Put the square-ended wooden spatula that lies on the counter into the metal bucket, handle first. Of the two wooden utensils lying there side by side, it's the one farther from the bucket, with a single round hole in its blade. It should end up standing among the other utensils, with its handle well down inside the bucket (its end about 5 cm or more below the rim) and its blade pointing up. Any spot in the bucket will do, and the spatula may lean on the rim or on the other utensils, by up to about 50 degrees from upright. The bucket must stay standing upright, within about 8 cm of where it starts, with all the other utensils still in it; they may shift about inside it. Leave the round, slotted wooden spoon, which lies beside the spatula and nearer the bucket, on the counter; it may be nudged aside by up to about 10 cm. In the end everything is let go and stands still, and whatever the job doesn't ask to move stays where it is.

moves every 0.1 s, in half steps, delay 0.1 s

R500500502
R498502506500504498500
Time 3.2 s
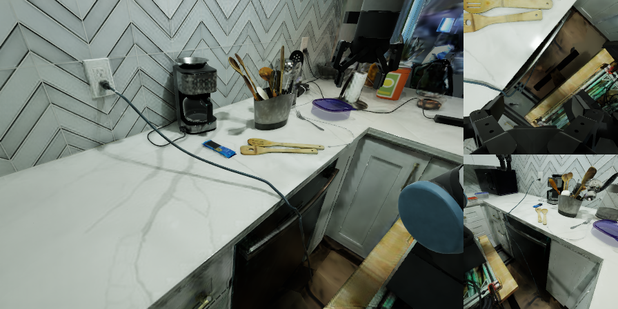C533 R580538397501600498600499493085

R497504512498510496500
R495508518497516492500
R492510527495524488500
R488514537495530484500
R485520545495536480500
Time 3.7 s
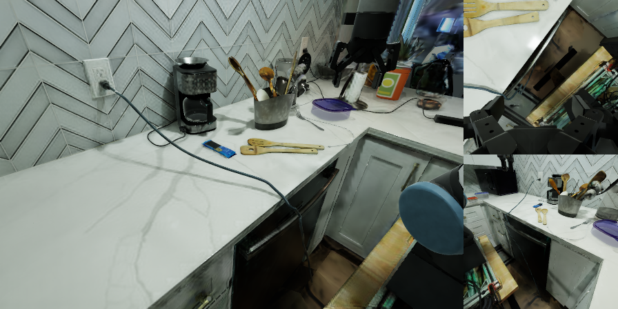C533 R579539399503600497599496487085

R481526553494542476500
R476532560496548474500
R472538566498552470500
R467544570500554468500
R459552575504558464500
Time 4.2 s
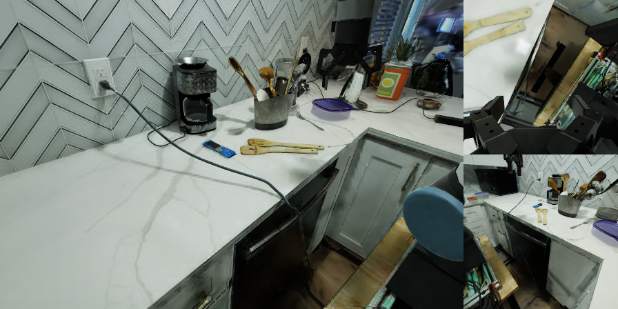C533 R577543408514599492592484465085

R453560577507560461500
R447568580511560459500
R441578580515560457500
R435586578521560457500
R431594577525558456500
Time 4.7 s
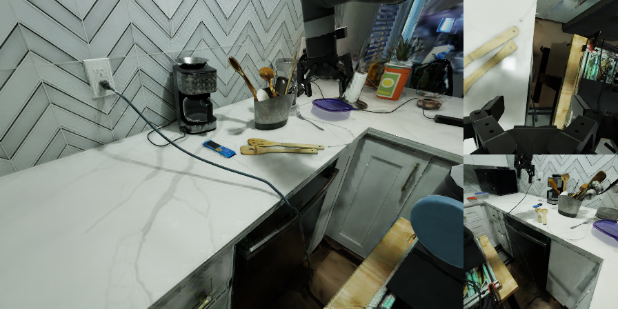C533 R570551419530595489572470438085

R427600573529558456500
R422606569533554456500
R420610563535552458500
R419614555537548459500
R419616549540544461500
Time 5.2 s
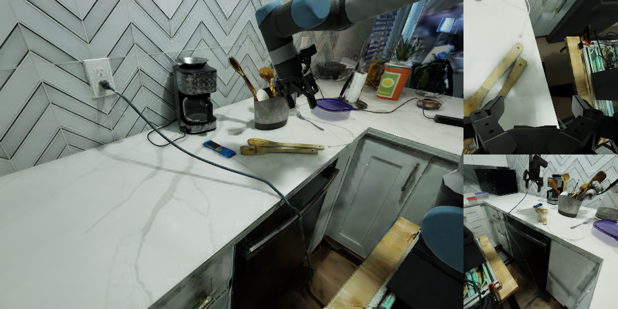C533 R559566431548587491543467416085

R423616543542542465500
R424614535542538467500
R430610529542532471500
R435606522540528473500
R441598518537524478500
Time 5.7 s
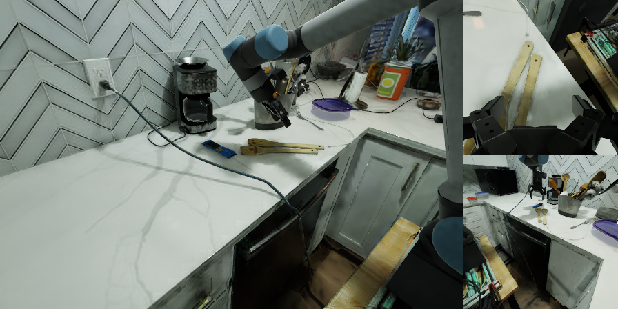C533 R548583437562578497518481403085

R449588513533520480500
R456576509529516484500
R464560506523512488500
R474544502515508491500
R484530501510506493500
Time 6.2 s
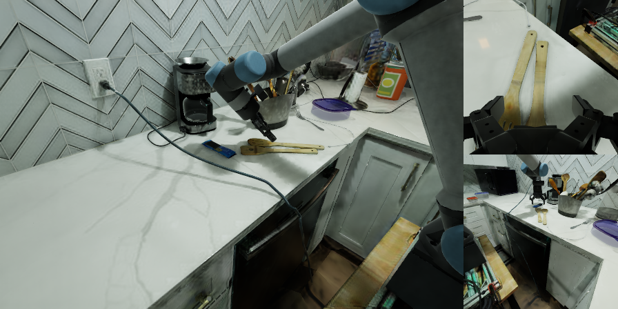C533 R540595439569572502507497400085

R490518499506504496500
R496510498
R498506498
R500504496
R500504496
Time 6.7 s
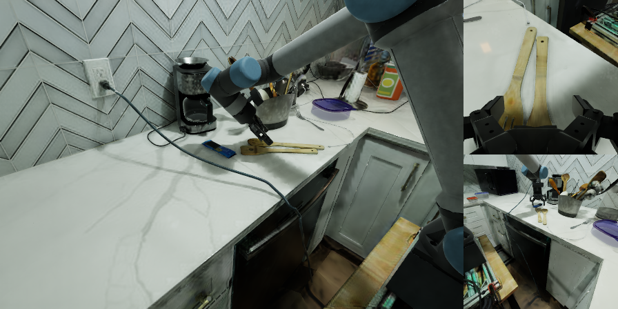C533 R539597440571571504505500400085

R500504496
hold
hold
hold
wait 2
R506504500500500500460
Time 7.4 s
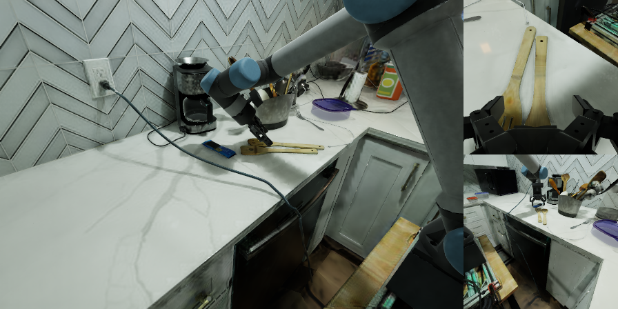C533 R539598439571570504505500400085

R510510499500502500460
R518518499500502500460
R526526500500504500490
R530530500500506502467
R534534502500508502480
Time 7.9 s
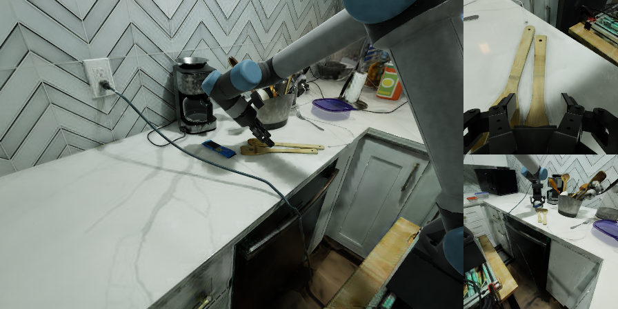C533 R540600439571570503504500400051

R534532502500508502492
R530534502500506500492
R528534502
R522530503
R518526503
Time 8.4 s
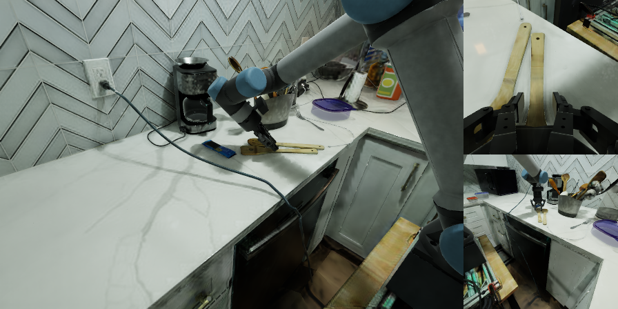C533 R544604439571571501502500400037

R514520503
R510518501
R508512501500500500463
R506510502500500500463
R504506504500500500463
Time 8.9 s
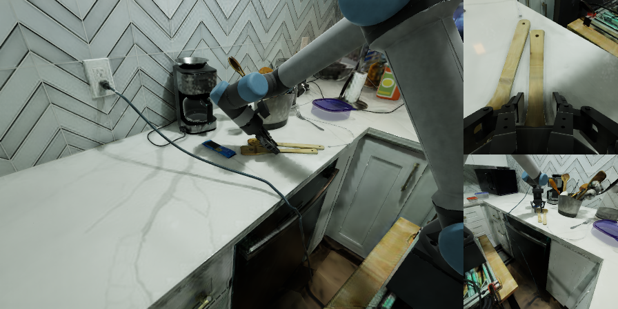C533 R546607439571570501501500400037

R504506504
R504504504500500500476
R504504502500502502476
R504496502500502502476
R504490502
R504482502
R504476502
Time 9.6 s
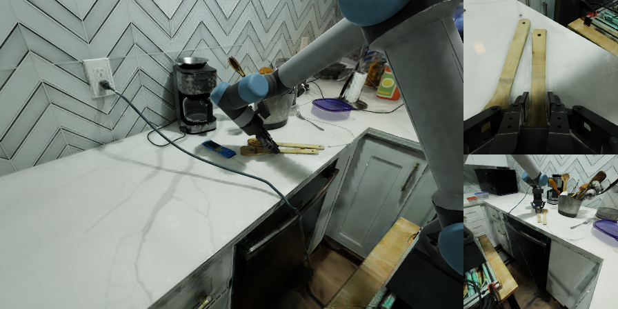C533 R546608439571570501501500400024

R510470497500502504490
R518466495500502506490
R523464490501502510490
R529462488501502512490
R531462486501502514490
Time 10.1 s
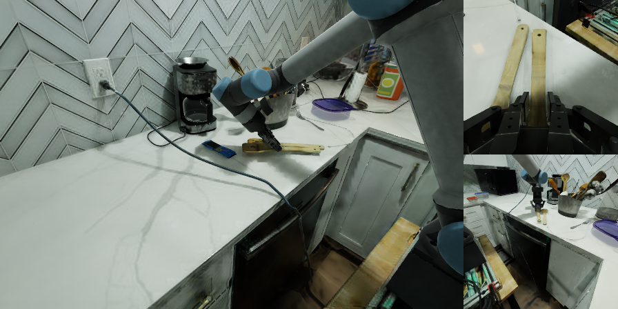C533 R548604438570572500501500400024

R531462486501502514490
R531462484501502514490
R529464486501502514490
R529464486501502514490
R531464486501502514490
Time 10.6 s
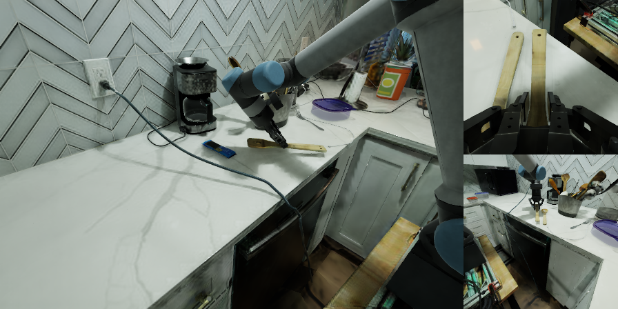C533 R552599435565576500500500400024

R531462486501502514490
R533462484501502514490
R533462484501502514490
R533462484501502514490
R533462484501502514490
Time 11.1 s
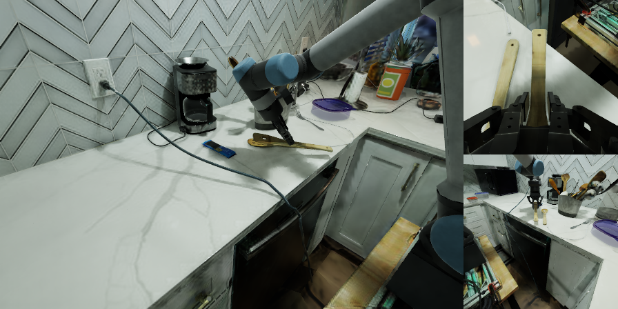C533 R556594433560580499500500400024

R529464486501502514490
R523472490501502510490
R516480495501500508490
R510488497
R506492500
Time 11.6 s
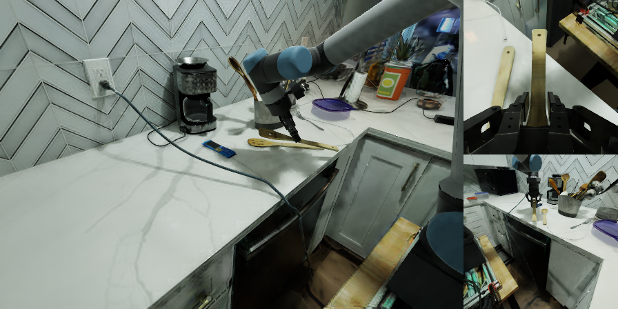C533 R560590430555583499499499400024

R504494502
R502494502
R502496502
R500496502
hold
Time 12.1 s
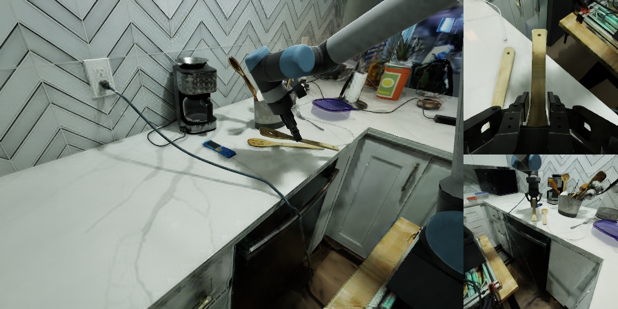C533 R561590430554584499500499400024

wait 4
R496498506504504502490
R489492519515514509490
R477478542530528522490
R462460569547546537490
R450436597564562552490
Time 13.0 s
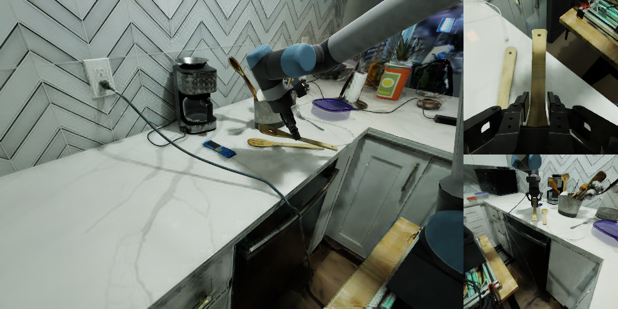C533 R559588432551586501494505400024

R442408620577578567490
R437376640585588581490
R438344650588594592490
R444312654589596602490
R452288647585592609490
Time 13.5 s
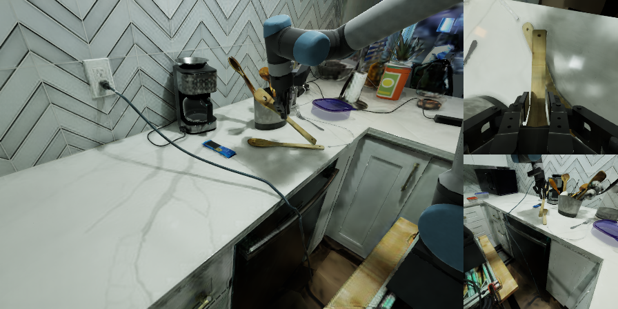C533 R551574450523595523450531419024

R467330610564568584490
R476322598559560582490
R485322581553552579490
R491320571549548577490
R496334558545540571490
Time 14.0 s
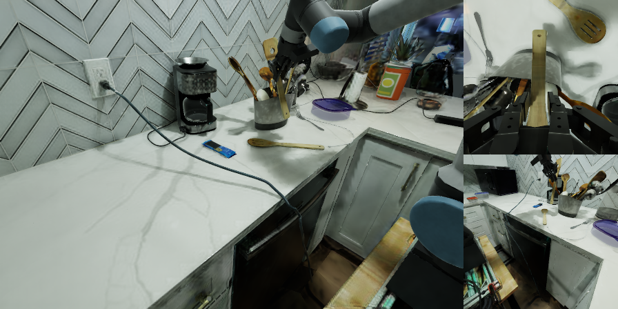C533 R545547468494585553412521457024

R499368540534530556490
R502412524522520537490
R501448514513512521490
R502474506507506512490
R502488502502502506490
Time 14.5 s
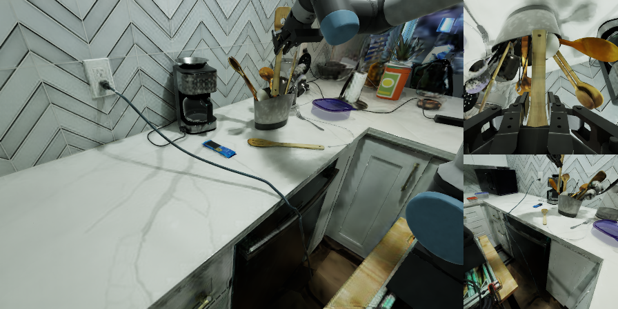C533 R545528474482571568404502473024

R502496500
hold
hold
hold
hold
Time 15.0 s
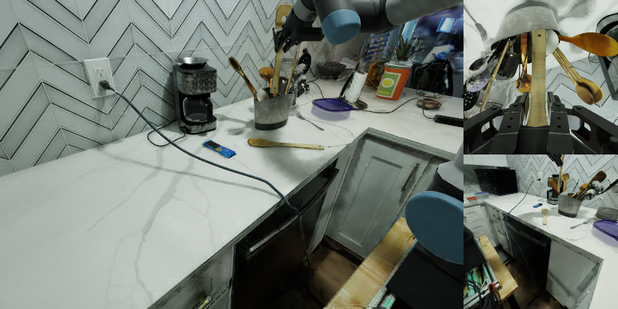C533 R545527475481570569404500473024

hold
R497506512
R495510522
R494514532
R493518541500498500490
R493520545
R493520547500496500490
R493518541
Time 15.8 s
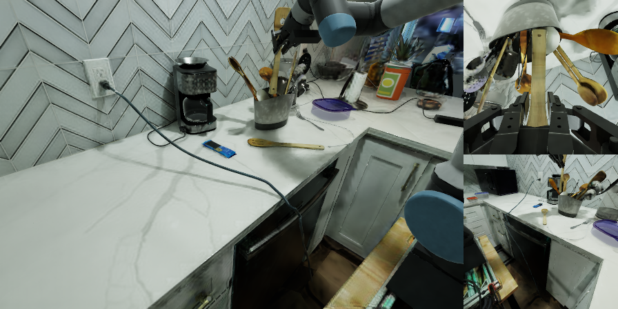C533 R545529479481570568404500473024

R494524530
R495532520
R497540512
R499546508
R498550504
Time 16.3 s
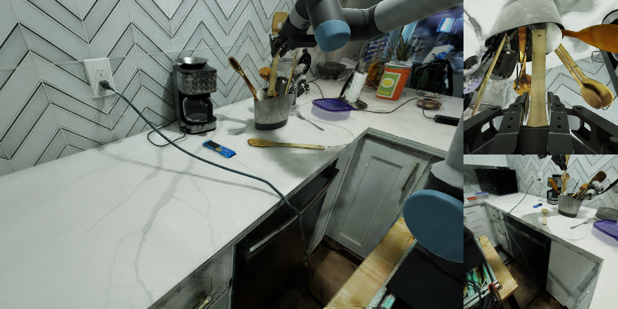C533 R544533483480570568404500472024

R498554502
R500554502
R500546502
R500546502
R500546502
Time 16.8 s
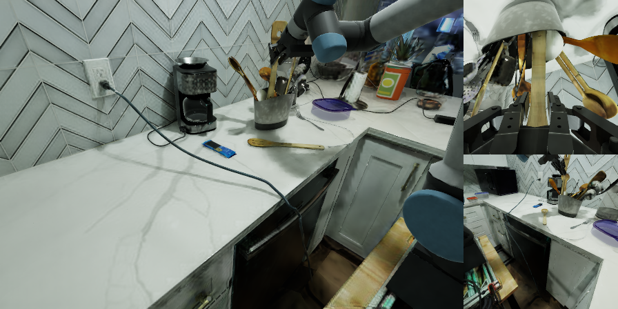C533 R544540483480570568404500472024

R498550500
R498554500
R498556500
R498556500
R498554500
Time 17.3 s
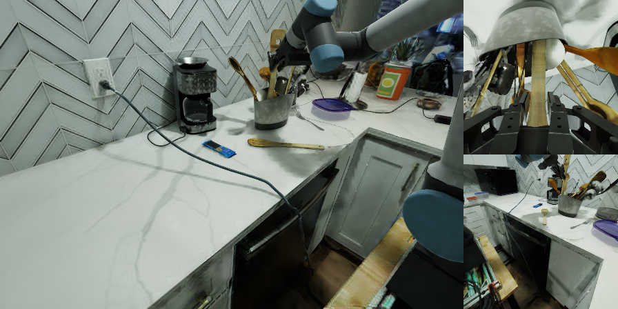C533 R544546483480570568404500472024

R498546500
R498542500
R498540500
R498538500
R498536500
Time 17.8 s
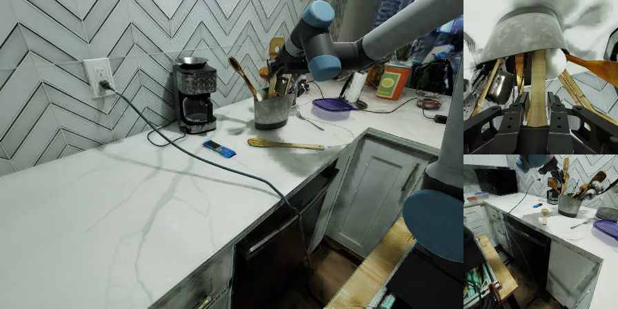C533 R544552483480570568404500472024

R498534500
R498532500
R498530500
R498528500
R498526500
